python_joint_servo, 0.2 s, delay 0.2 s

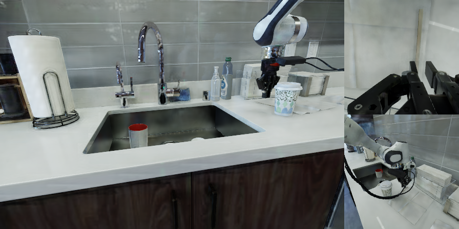R joints -8 26 -13 -102 7 129 -23, 615 -225 48, 0 -1 -100, 4 100 -1, 19. Camera 123 531 231, 85 -43 -32, -46 -89 -4
arm.servo_j([-0.146, 0.450, -0.225, -1.780, 0.121, 2.249, -0.396])
arm.gripper.move(0.019)

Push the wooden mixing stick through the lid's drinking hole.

arm.servo_j([-0.152, 0.460, -0.220, -1.764, 0.127, 2.227, -0.399])
arm.gripper.move(0.020)
